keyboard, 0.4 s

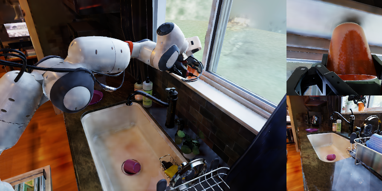R 263 393 874, 53 70 47, -66 -1 75, 74. Camera 726, 0 54 84, 100 0 0

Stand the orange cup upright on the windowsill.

> d1 s1 x40
